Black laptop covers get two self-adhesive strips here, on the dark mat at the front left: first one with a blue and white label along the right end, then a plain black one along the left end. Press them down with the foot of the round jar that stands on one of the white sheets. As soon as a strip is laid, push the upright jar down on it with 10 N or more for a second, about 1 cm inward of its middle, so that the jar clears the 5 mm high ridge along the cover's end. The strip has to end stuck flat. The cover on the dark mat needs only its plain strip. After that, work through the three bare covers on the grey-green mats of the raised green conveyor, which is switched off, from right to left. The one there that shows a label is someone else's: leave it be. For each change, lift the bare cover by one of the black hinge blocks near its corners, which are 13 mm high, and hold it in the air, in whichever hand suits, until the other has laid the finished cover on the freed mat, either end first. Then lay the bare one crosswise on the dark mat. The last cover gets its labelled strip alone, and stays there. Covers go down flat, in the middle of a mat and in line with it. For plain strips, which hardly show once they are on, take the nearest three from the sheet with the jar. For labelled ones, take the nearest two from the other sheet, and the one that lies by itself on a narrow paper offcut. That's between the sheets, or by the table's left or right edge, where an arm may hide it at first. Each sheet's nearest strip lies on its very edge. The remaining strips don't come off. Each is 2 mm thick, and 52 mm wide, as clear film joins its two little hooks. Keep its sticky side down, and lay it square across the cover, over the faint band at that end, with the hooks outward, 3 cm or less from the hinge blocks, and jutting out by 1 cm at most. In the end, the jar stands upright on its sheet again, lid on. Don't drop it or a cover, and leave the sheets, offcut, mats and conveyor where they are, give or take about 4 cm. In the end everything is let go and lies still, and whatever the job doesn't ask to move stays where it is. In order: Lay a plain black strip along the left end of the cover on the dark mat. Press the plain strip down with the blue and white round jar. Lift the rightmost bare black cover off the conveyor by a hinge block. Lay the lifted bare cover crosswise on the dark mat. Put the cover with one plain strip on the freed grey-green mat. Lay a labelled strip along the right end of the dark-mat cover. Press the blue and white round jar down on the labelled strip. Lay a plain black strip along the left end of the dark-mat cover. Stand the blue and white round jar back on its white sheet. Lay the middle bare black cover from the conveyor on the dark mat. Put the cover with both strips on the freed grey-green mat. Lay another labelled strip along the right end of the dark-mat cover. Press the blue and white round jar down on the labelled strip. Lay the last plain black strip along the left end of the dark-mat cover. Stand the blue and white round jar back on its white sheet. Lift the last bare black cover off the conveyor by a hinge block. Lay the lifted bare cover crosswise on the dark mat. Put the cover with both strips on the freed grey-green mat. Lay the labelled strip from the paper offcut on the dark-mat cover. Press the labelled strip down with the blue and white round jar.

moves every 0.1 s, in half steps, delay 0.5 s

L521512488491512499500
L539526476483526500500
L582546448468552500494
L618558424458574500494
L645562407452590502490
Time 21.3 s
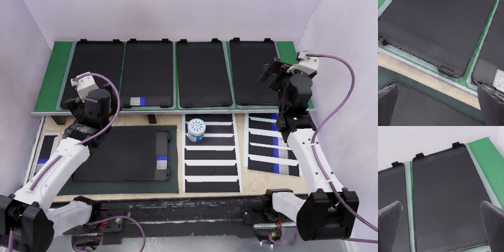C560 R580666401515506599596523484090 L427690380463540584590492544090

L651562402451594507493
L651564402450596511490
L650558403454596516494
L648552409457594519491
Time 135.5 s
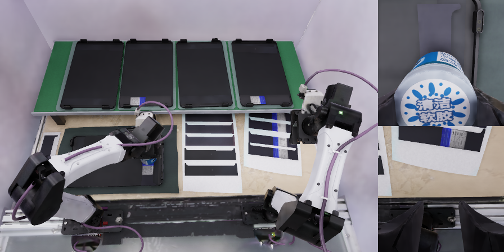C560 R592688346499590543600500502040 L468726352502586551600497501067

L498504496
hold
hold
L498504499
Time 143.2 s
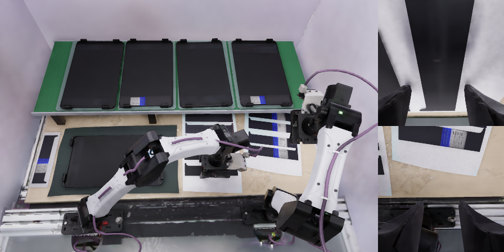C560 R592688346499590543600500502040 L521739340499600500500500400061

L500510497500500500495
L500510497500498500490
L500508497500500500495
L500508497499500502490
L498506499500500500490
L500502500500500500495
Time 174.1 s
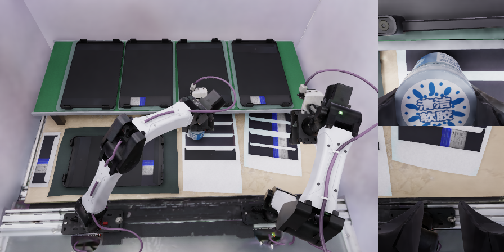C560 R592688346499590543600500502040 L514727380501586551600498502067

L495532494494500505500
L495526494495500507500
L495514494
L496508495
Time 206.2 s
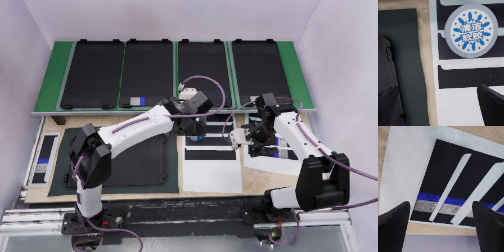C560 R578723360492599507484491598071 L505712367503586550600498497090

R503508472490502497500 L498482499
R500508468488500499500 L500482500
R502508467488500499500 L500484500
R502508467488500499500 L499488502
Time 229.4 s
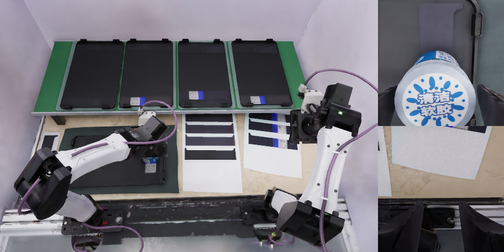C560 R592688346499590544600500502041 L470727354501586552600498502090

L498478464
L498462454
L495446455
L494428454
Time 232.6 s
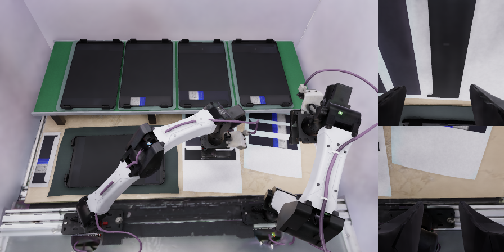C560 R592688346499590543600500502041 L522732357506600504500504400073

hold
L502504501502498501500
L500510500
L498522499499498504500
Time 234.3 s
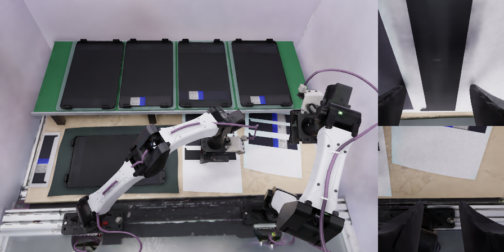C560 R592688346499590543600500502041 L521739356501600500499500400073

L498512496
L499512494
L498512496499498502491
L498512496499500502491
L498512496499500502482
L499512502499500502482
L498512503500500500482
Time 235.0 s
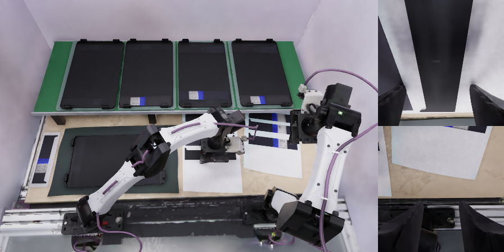C560 R592688346499590543600500502041 L521739356500600500500500400073

L496512502502500501482
L496514499506500502485
L494516498512500504486
L493518495519500504491
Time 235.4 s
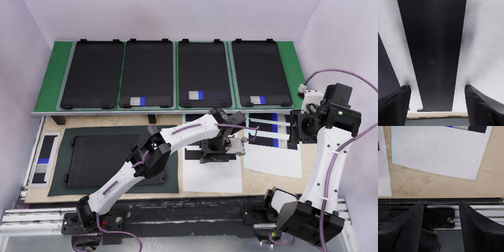C560 R592688346499590543600500502041 L521739355500600500500500400058

L491520491527500504491
L490520490531500505491
L491522489533500506490
L489522487530498507490
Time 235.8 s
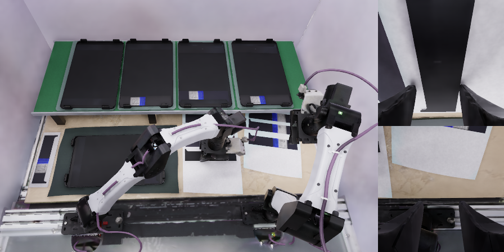C560 R592688346499590543600500502041 L521739355500600502500502400050

L489522487525498506490
L491516491518496503490
L492510497512496501490
L494498501506496499490
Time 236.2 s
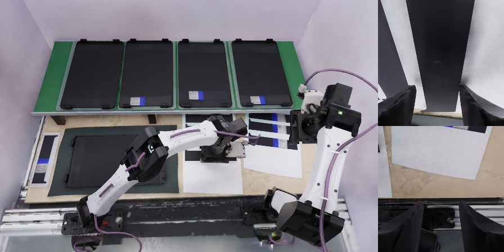C560 R592688346499590543600500502041 L521738355500598519499519402050

L495486504504498498490
L497480505497498498490
L497472505490498497490
L497468505475498497490
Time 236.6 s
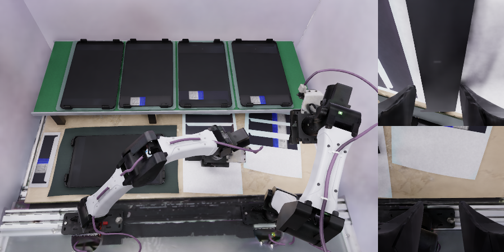C560 R592688346499590543600500502041 L521737354499594533498533406050

L497462508462498498490
L493460510455498497490
L482462512450498501490
L473468503456502503490
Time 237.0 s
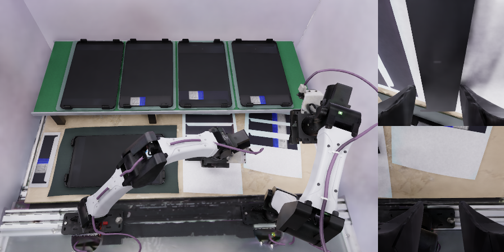C560 R592688346499590543600500502041 L521737354499594533498533406050

L475472494462504505490
L472474487472506505490
L480470490483506503490
L482470494490506500490
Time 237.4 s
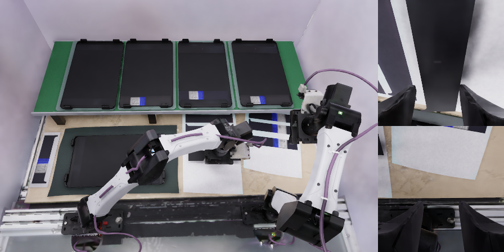C560 R592688346499590543600500502041 L525735355502598519501519402050

L488470503496504499490
L491470506
L491470509
L494474508
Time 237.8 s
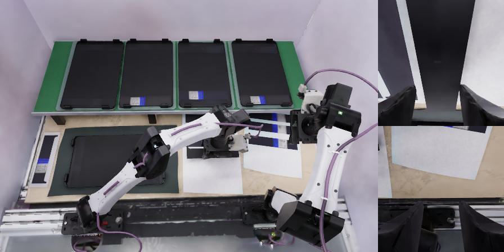C560 R592688346499590543600500502041 L523735356499600503502503400050

L498478506
L498482506
L499486504
L500490503
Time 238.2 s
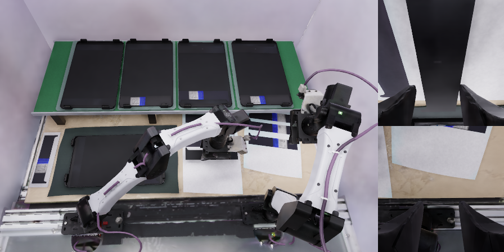C560 R592688346499590543600500502041 L522734354498600500501500400050

L502490501
L502490501
L502490501
L502490501
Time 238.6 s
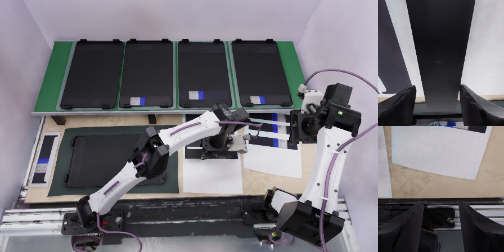C560 R592688346499590543600500502041 L521733355498600499499499400050

L502490501
L500494500
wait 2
L498504499
L498506499
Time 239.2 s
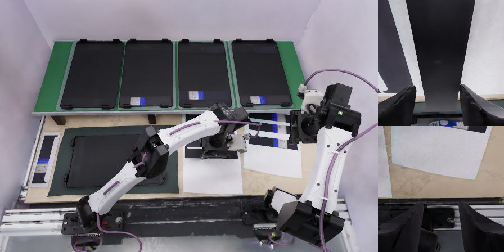C560 R592688346499590543600500502041 L521732355499600500499500400050

L498506499
L498506499
L498506499
L498506499
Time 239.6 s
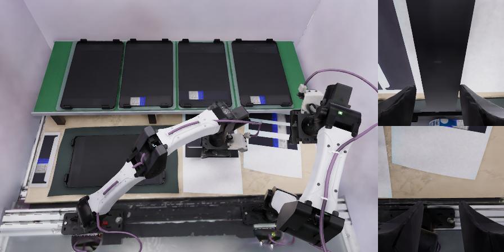C560 R592688346499590543600500502041 L521731355500600500499500400050

L498506499
L500504500
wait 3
L496492499500496500490
L488482499501494498490
L459456493500476497490
L429430489500460497490
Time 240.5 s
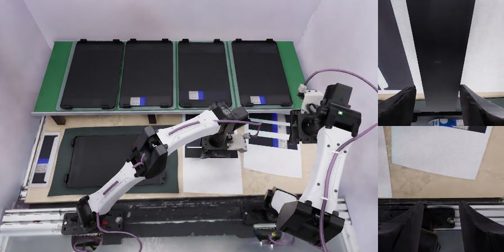C560 R592688346499590543600500502041 L521731355499600500499500400050

L399400487502444494490
L383384488506436492490
L370402483506432492490
L364424481505432493490
L355460480501430496490
L349484481500428497490
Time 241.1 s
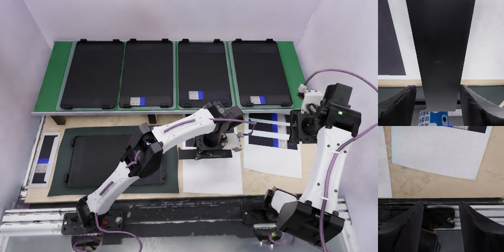C560 R592688346499590543600500502041 L513727353496600498509498400050

L343500479500428497490
L344506477501430498490
L346508481502432497490
L347512484502434497490
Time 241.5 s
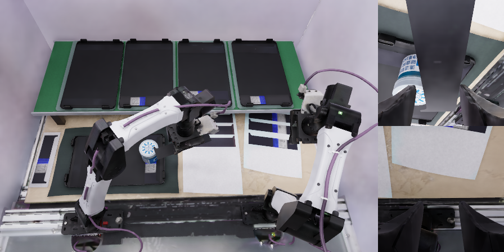C560 R592688346499590543600500502041 L491710350500600500540500408050

L348528492505436496490
L350544496507438497490
L352562497506442499490
L353574503506448499490
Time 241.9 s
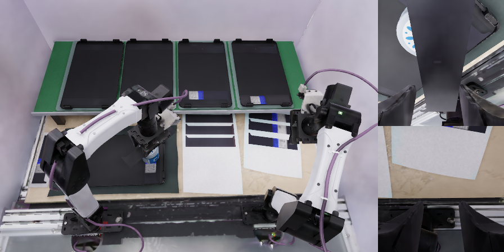C560 R592688346499590543600500502041 L463708346500600500570500429050

L359578498503450500490
L366578488500452500490
L400560485498464499490
L427548485497474498490
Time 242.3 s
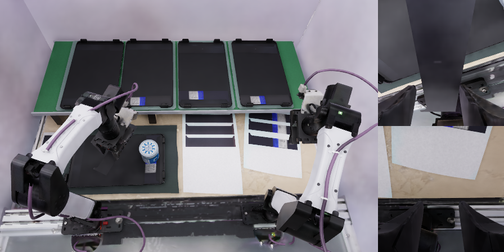C560 R592688346499590543600500502041 L437711342501600502592500461050

L463532496497490498490
L487524501
L500518503497504498490
L502516501497504498490
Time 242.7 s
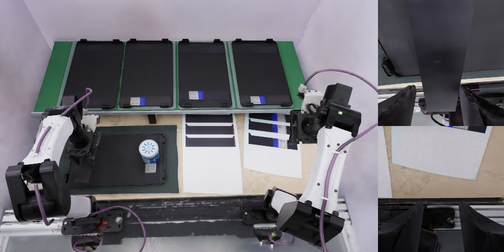C560 R592688346499590543600500502041 L414722339500600502600500495050

L503516500495504497490
L503514500495504497490
L503512500495504497490
L501508498
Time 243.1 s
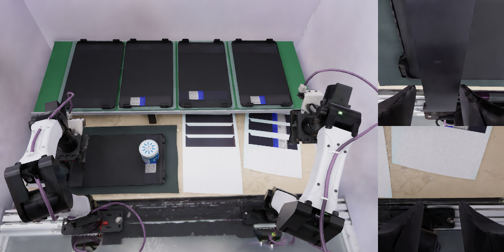C560 R592688346499590543600500502041 L407725337499600502600501504050

hold
hold
hold
hold
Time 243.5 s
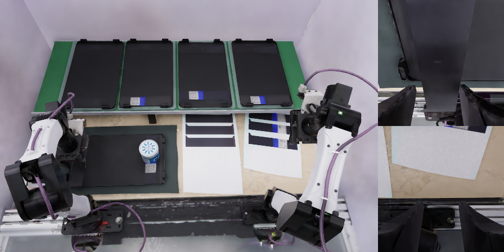C560 R592688346499590543600500502041 L407726338500600501600500503050

L499504502
L498508503
L495516511
L491522516499498502490
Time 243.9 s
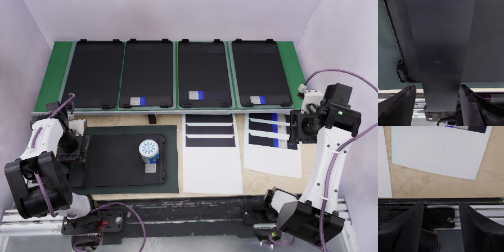C560 R592688346499590543600500502041 L407727338501600501600499502050

L489528522
L489530522
L489530519
L491530513
L493528510
L493526507
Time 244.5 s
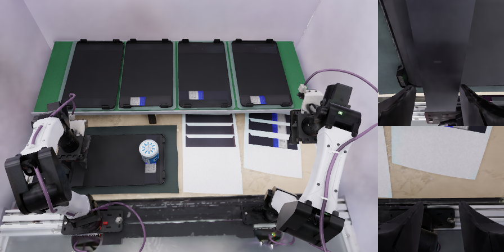C560 R592688346499590543600500502041 L407730339501600499600499502050

L493522507
L493518507
L494512505
L494510505
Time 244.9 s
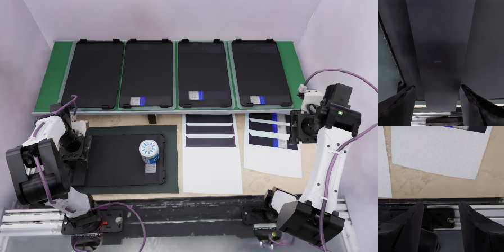C560 R592688346499590543600500502041 L406734341501600499600499502050

L494508505
L494508505
L495508504
L495508504
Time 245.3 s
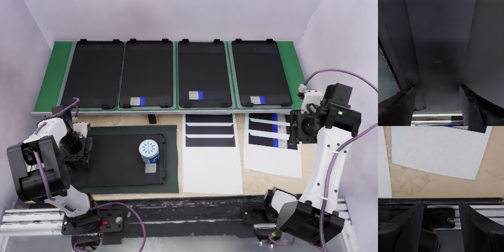C560 R592688346499590543600500502041 L406738341501600499600499502050

L494508505
L494508505
L495506504
L495506504
L495506504
L494506505
L495506504
L495506504
L495506504
L495506504503496502507
L495504504
L498502503503496502514
L498500503503498502510
L496498502503498502508
L489498502501498506500
L489492502501498506500
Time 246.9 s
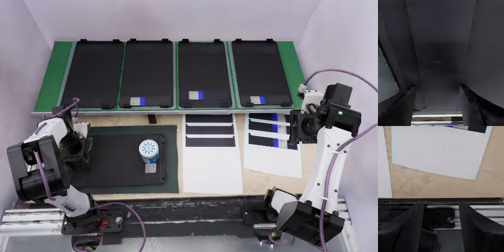C560 R592688346499590543600500502041 L406738341501600499600499502051

L489484502501498506500
L489466502501498506500
L489450502501498506500
L496422499501498506500
